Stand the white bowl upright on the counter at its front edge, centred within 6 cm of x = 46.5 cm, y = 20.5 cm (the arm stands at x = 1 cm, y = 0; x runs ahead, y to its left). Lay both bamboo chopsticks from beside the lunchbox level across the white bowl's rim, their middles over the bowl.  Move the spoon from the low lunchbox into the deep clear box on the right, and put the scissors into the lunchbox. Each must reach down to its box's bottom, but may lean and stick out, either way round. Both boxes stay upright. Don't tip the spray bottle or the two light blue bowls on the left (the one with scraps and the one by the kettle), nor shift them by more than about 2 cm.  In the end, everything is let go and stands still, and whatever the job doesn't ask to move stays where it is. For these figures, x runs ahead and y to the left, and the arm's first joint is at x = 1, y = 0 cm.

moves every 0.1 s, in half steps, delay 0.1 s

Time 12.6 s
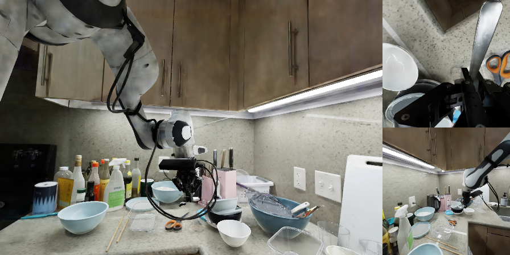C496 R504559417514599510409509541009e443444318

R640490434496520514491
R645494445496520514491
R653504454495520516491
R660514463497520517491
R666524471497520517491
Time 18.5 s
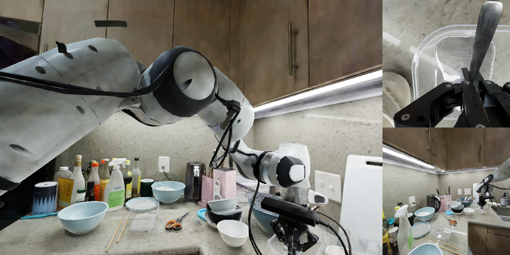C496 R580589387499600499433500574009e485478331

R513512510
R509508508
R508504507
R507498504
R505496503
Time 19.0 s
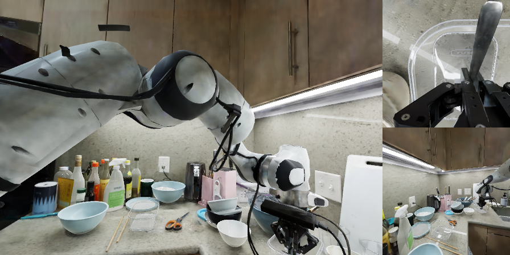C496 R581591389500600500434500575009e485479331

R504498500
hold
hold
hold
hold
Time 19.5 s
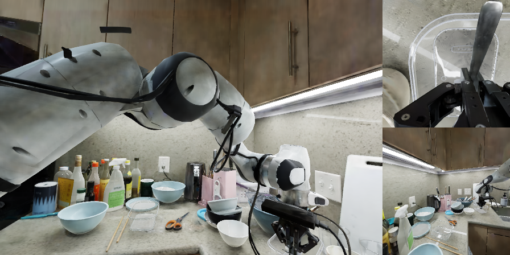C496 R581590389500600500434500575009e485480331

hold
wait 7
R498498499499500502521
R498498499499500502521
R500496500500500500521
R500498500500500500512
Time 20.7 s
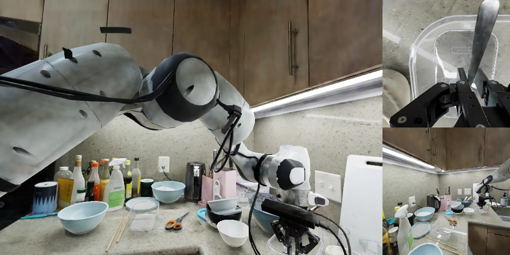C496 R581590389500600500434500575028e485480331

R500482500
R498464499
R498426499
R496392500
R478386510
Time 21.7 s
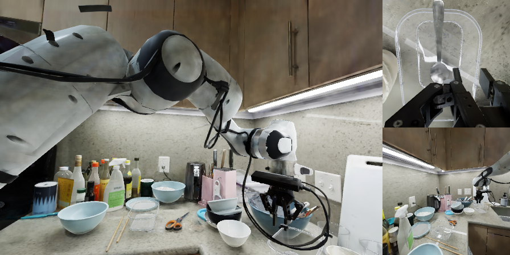C496 R570570401498600501430498571030e477471332

R349520589498478496500
R356520589499478495500
R360518586500478493500
R362516585500478493500
R364514586501478491505
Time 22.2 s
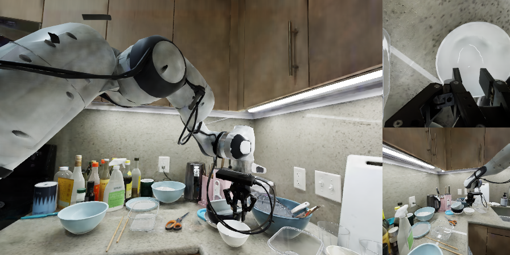C496 R541575422496600499421497561030e468468339

R365516589501478491505
R367516590501478491505
R368516591502478492500
R371518595502478492500
R373524599502478492500
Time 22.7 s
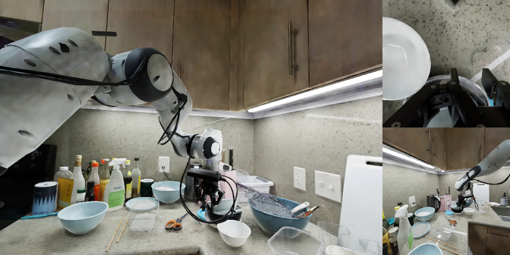C496 R513577441496600499413497549036e459468345

R381528601502478492500
R390530606502480492500
R417530592504484493500
R439530575504490493500
R470528550501494494500
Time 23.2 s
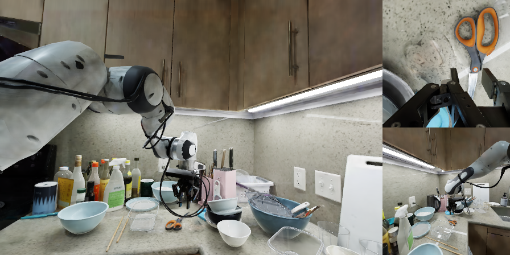C496 R489581457497600499408498539036e453472352

R491524534501498494500
R504516521501498494500
R508508514501498494500
R508504510501498494500
R507500509
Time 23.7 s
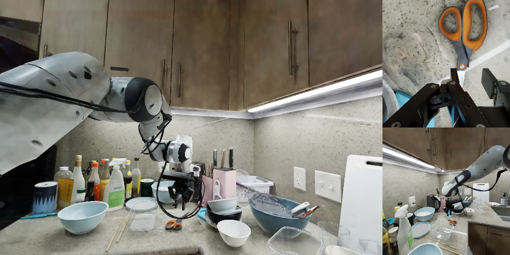C496 R487584461498600499407498538036e452476355

R507500509
R506502506
R503502507
R504504505
R504502505
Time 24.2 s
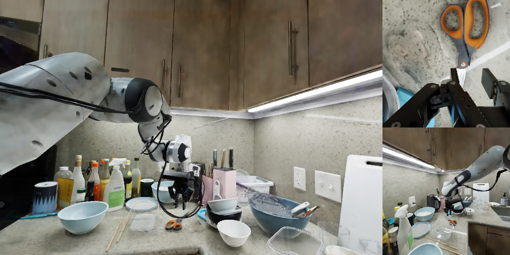C496 R487584461500600498407501537036e452476355

R505502503
R503500502
hold
hold
hold
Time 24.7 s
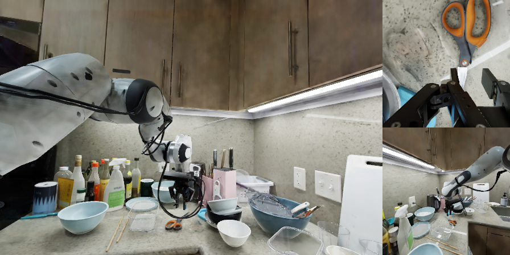C496 R488584462500600499407500537036e453477355

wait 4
R498516499
R498532499500502500500
R497556501
R496572500
R496570500
R496560500500504500500
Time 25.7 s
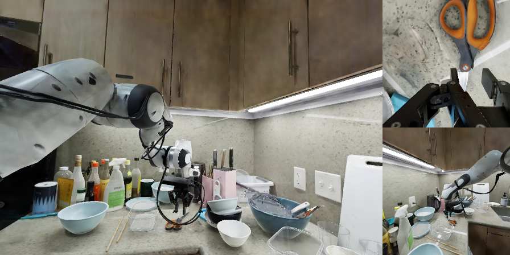C496 R488593462499600500407500538036e454480356

R496540502
R498524503
R498514503
R498508503
R498508503
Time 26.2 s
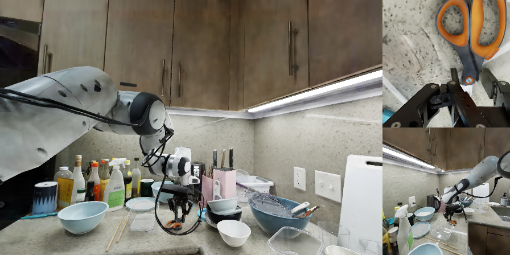C496 R487599462499600500408499539036e454483358

R498510503
R498510503
R498510503
R498510503
R498510503
R498510503
R499508502
R499508502
R499508502
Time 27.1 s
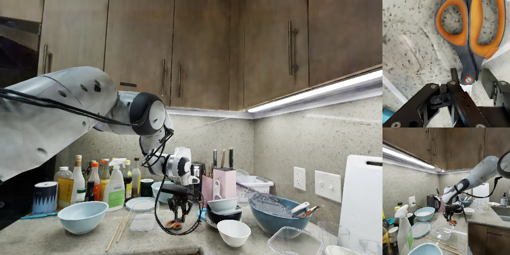C496 R487599462499600500408499539036e454483358

R499508502
R499508502500500500464
R499508502500500500464
R499510502500500500467
R497510501498500499477
R497510501498500499477
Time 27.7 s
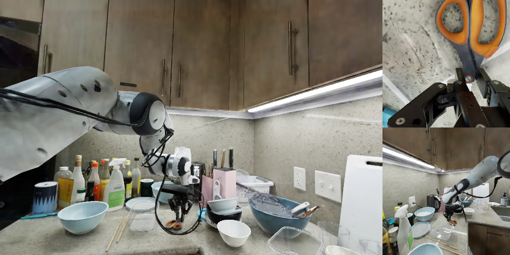C496 R488599462500600500408500539023e454483358

R497510501500500500477
R497510501
R498510499
R498510499
R498510499
R498510499
R498510499
R498510499
R498510499
R498510499
R498510499
R498510499
R498510499
R498494499
R498476499
R498438499
R498400499
R498390496
R494392487
R470406473496496502490
R447418464498492503490
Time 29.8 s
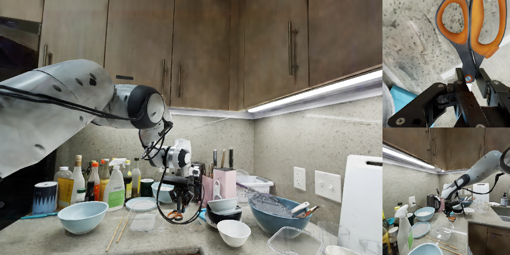C496 R488587465501600503408500539023e452478355

R422424451503482502490
R407424442509472501490
R420432443510472499490
R440442441508474498490
R437444441511470497490
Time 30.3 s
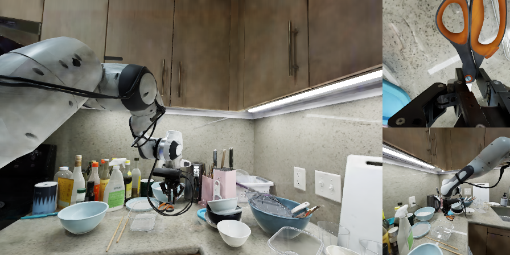C496 R474578463500600509404498529023e448467349

R425444443515462498490
R398454455521454496490
R380462463524450496490
R397476473519456495490
R425488478515464498490
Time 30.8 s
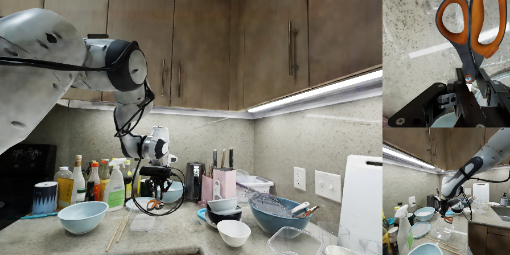C496 R455574462499598522400498505023e444459343

R451500489514470497490
R463508499512472496490
R465524507514472497490
R461542514515470495490
R468550514509476496490
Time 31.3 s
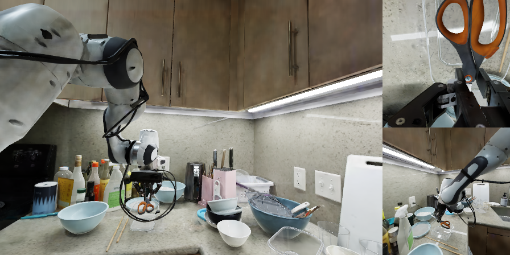C496 R445578464496595530401499489023e442459343

R478554510505484496490
R491544507502490497490
R500532507502492497490
R510520506502494497490
R515512507502496497490
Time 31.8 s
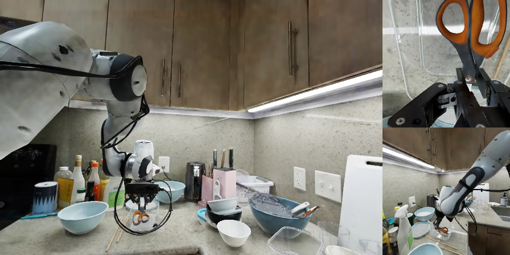C496 R440589464494595531401499484023e443463348

R516504508503496495490
R516500508501496494490
R516498505500496496490
R514498504500496496490
R514498504
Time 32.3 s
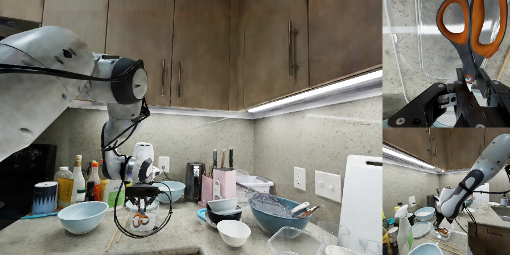C496 R440590465494595532401499484023e443465349

R514498504
R514498504
R515498502
R512498503
R509498501
R504498500
hold
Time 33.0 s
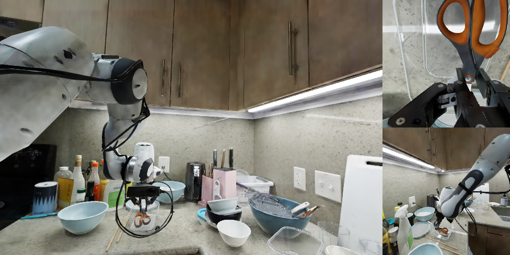C496 R442590465495594532402501482023e443465349

hold
hold
hold
R501498498500500500517
R501498498500500500517
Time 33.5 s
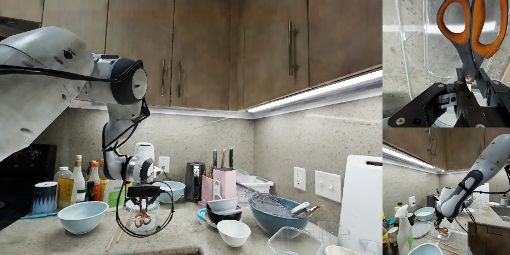C496 R442590465495594532402501482023e443465349

R499498497500500500517
R499496497499500502509
R500480493
R501462487
R501436475
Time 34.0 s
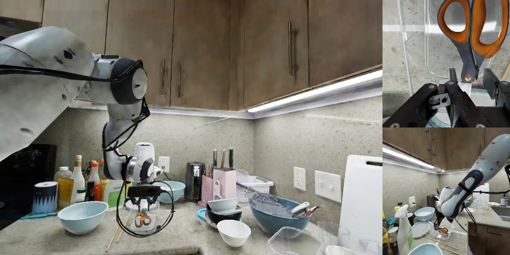C496 R442589466495594533402502482040e443464348

R500414461
R488418418492500502495
R477432379487502502495
R462462335477502500492
R451486305469502498500
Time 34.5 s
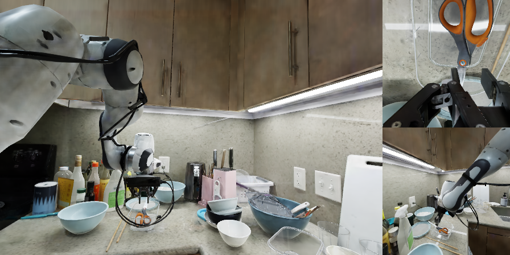C496 R441578458496595531402502481034e440456340

R445502288463504496492
R443508284461508495500
R445508292463510496494
R449508301464510495500
R458506333473510495500
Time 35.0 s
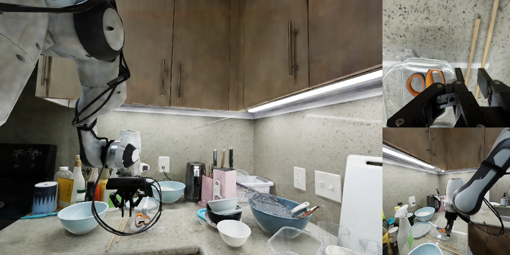C496 R432582425498600508402500479023e434446328

R466506363481510496500
R477506402489510498500
R485506428494508499500
R490500454497508501500
R492496470500508500500
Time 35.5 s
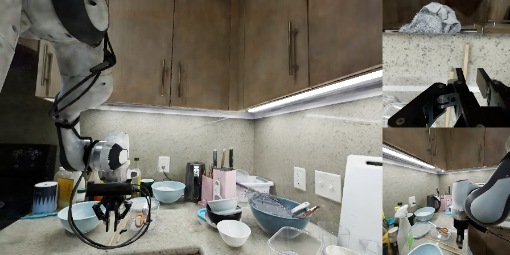C496 R428585409500600499402500480023e430443321

R491492480502508501500
R491490483502508501500
R492490486502508501500
R492490486502508501500
R494492487503506499500
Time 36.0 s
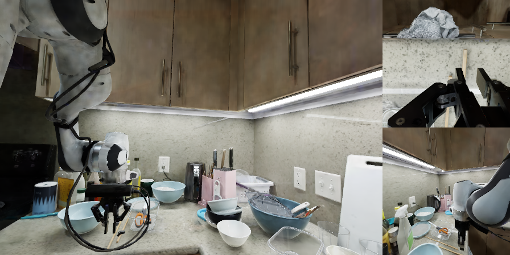C496 R427585408500600499402499481023e430442320

R496494491
R499496495
hold
hold
R502502504
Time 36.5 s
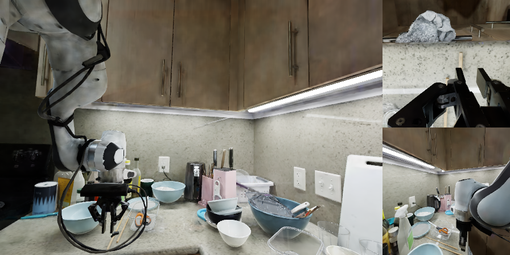C496 R427584406500600500401500483023e429442318

R502502504
R501504503
R500504504
R500504504
R500504504
R501504503
R501504503
R501504503
R500502504
hold
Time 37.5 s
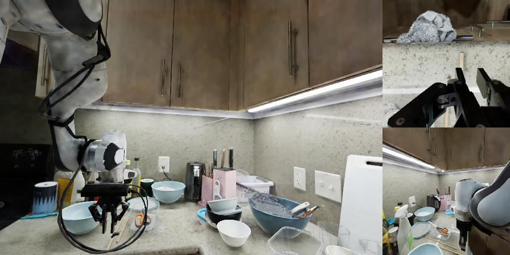C496 R427584406500600500401500484023e429442318

hold
hold
hold
hold
hold
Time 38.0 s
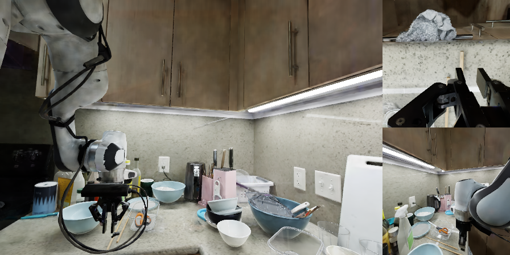C496 R427584407500600500401500484023e429442319

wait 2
R502514497
R502528497
R501550498
R503566499
R504568500
R505562499
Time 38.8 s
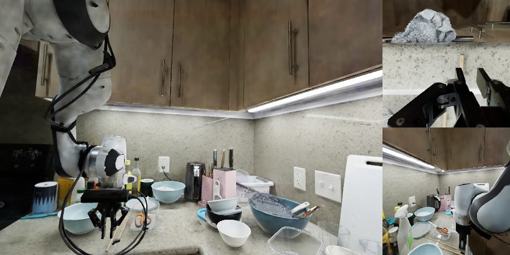C496 R426591407499600500402499481023e431444323

R504546500
R502530504
R501518505
R501514505
R502510504
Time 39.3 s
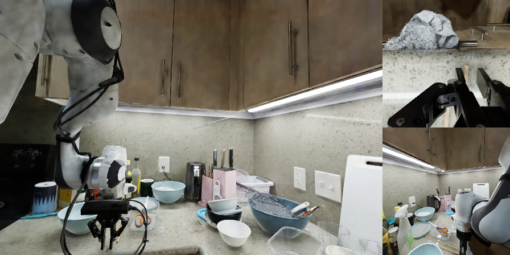C496 R427598406499600499402499481023e434447329

R501508503
R501506503
R501504503
hold
hold
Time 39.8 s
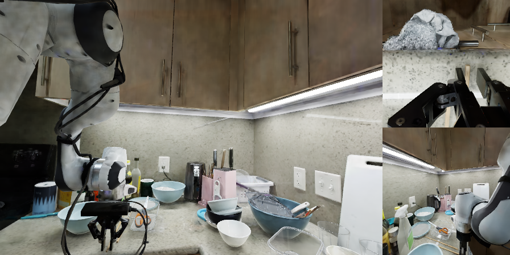C496 R427599407499600500402499482023e434447330

hold
hold
hold
hold
hold
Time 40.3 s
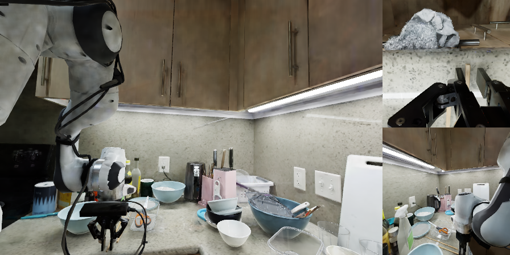C496 R427599407500600500401500483023e433448330

hold
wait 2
R501500498499500502477
R501500498499500502477
R501500498500500500480
R501500498500500500490
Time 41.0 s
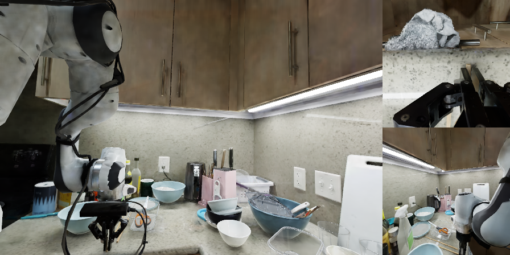C496 R427599407500600500401500483004e433447330

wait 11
R499482497
R498466499
R498422499
R498382496
R499370490
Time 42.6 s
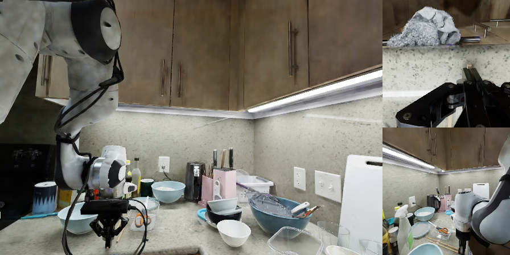C496 R427594408500600501401500485004e432446326

R501372487
R527396474496502500496
R553422462495506501496
R597446444496524502496
R629462433496540502496
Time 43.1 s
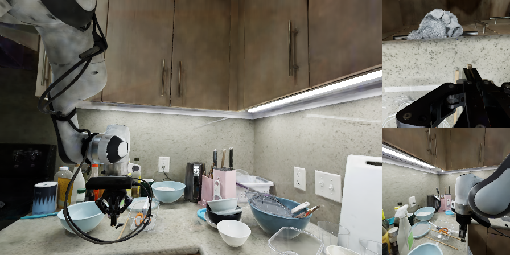C496 R435577407501600501401501490004e429440313

R650472424497552505496
R654476422497558505496
R652478426497560505496
R646478427498562503496
R642476431498564503496
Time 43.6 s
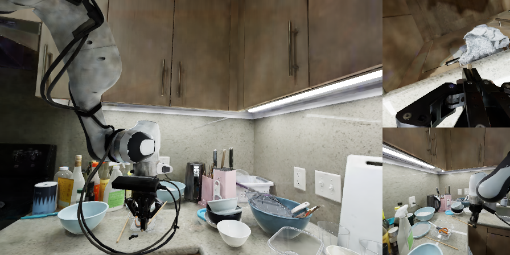C496 R467575394501600501403501525004e431438306

R641476433500566504496
R644478439499566506496
R647480446499564506496
R647490476497554505496
R647506504497542505496
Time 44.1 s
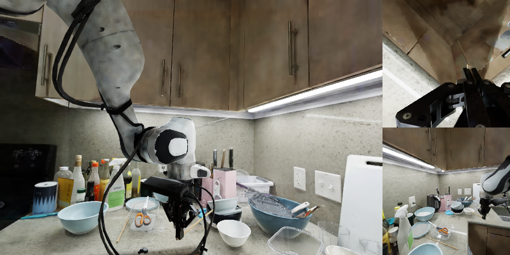C496 R498572381502600502421500561004e437439306

R624524542496526507496
R604540567496514507496
R576542576494508506496
R558540574494504506496
R543532561494502506496
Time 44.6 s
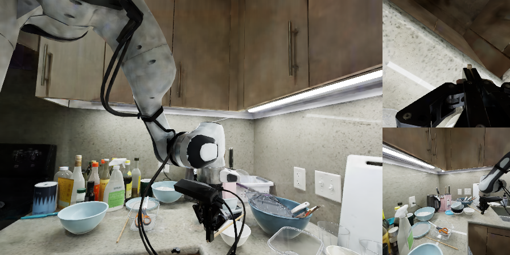C496 R517577388502600502428500570004e448444314

R531526549494502506496
R519520535494502506496
R511518525495502504496
R503514518497502505496
R499512513
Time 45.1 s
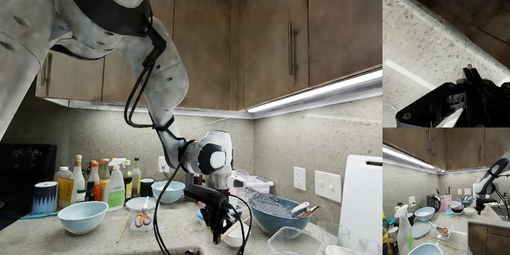C496 R522582393501600502428500570004e454448321

R497506512
R497502512
R497500512
R497498512
R497498510
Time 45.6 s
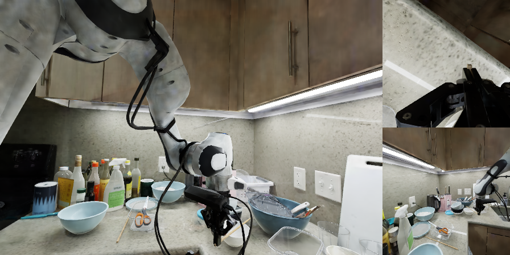C496 R522582393501600501429500570004e455449322

R495500509
R494500506
R492500505
R495500501
hold
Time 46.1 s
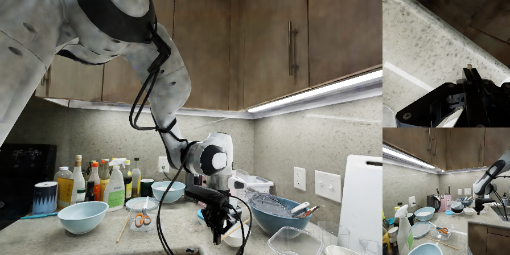C496 R522583394499600500429499570004e456449322

hold
hold
hold
R499498497500498500514
R499498497500498500511
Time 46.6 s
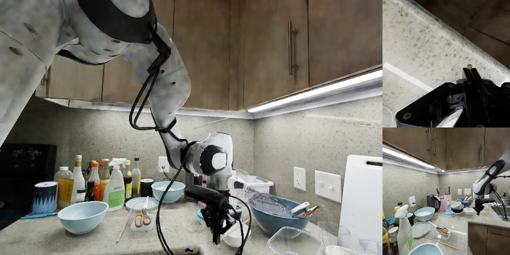C496 R521583395499600501429499571005e456449322

R499482497500498500510
R499464497
R496450500
R493440500
R457450509501492498500
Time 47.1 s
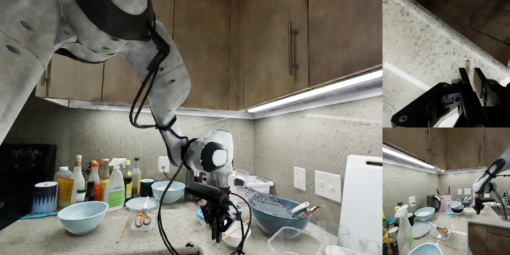C496 R522578395499600500429499570015e454448322

R424462518501486498500
R378484529498470499500
R343498532498458499500
R329506533499450497500
R328508530500444496500
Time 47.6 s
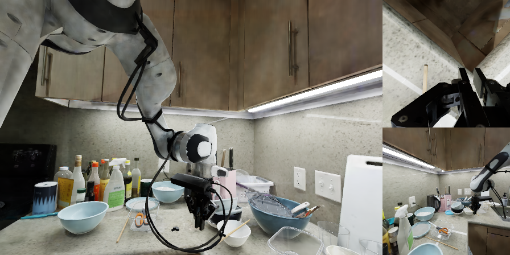C496 R500576403496600500419497558015e448446320

R338510529502440492500
R344510530503440490500
R349512531505440491505
R351512534505440491505
R352512537505438491505
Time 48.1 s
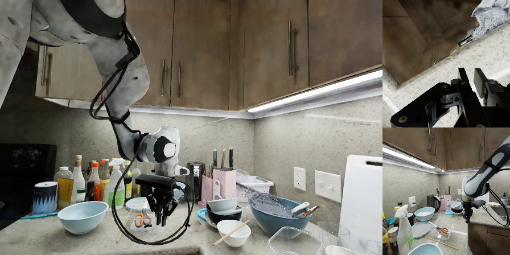C496 R466579412496600498404497528020e440444321

R353512540507438492500
R359514541506440494500
R367520544506444494500
R396524538506456494500
R421526539507468497500
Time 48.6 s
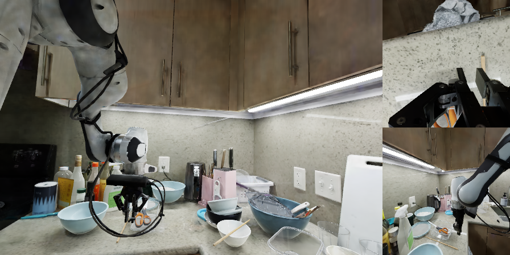C496 R437580418498600497400498495021e434445324

R454528533507480497500
R478528529507488497500
R496520523507492497500
R502514520507494497500
R505508519507496497500
